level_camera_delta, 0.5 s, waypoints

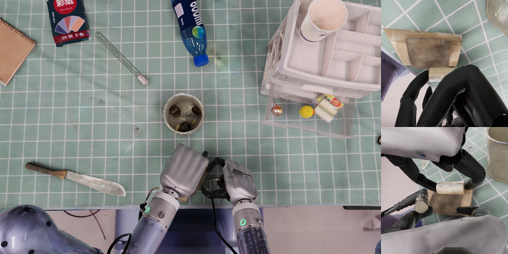R 24 745 -55, -80 60 1, 29 38 88, 41, tips 1 93 122, -12 127 146, -13 78 80, -33 85 79, -50 86 72. L -9 733 -28, 31 94 -15, 51 -3 86, 50, tips 17 90 125, 35 131 145, 29 86 80, 43 86 70, 61 88 61. Camera 801, -2 99 11, 100 2 0

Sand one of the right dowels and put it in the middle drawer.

R639504511510498485509 L591442576530543511450t500500501i500499500l500500500
